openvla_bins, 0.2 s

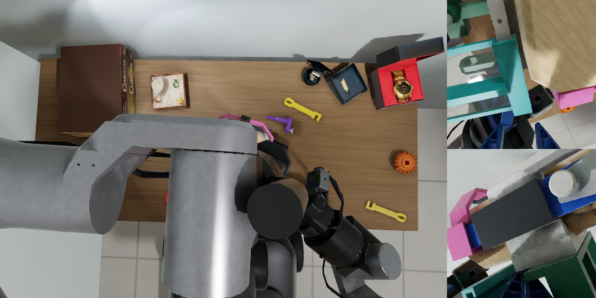R 66 56 561, -75 -63 -20, -46 28 84, 0. L 78 54 495, 28 6 96, 40 -91 -6, 23. Camera 858, -4 -6 -100

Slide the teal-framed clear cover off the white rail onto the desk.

128 128 128 128 128 128 0 129 128 131 124 127 114 61
